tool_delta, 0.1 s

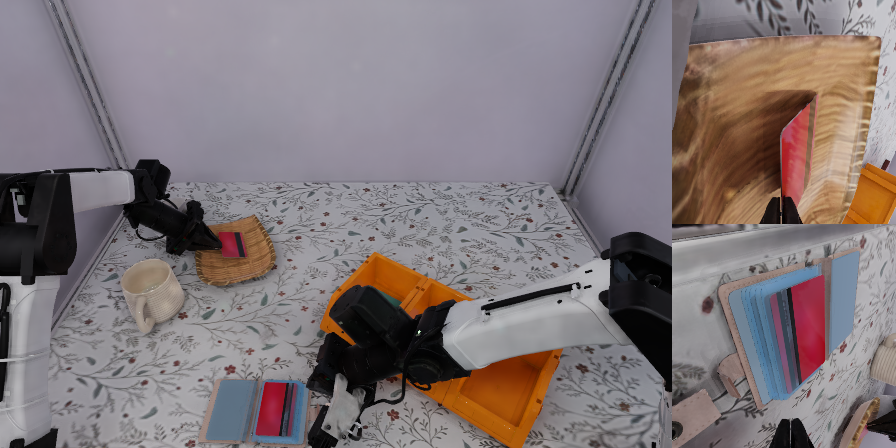R -45 615 342, -68 72 15, -71 -69 15, 0. L -271 627 673, 66 73 18, 69 -68 22, 1. Camera 668, -1 65 76, 100 2 0

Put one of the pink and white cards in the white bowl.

R500499501501500500500 L500500500500500500514
